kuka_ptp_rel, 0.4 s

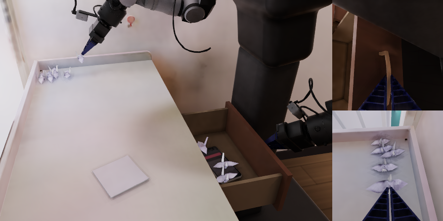R joints -23 -29 -10 -91 -28 65 -90, 527 -382 92, 71 -2 -71, -3 -100 0, 5. L joints 51 30 -25 -91 -32 -31 133, 7 147 -70, 55 -57 -61, -74 0 -67, 9. Camera 478 771 516, -21 -82 -53, -97 24 0

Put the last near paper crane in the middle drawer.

R: PTP_REL {A1 -0.07, A2 0.04, A3 0.08, A4 0.07, A5 0.00, A6 -0.06, A7 -0.10}
R: GRIP(3.4)
L: GRIP(0.0)
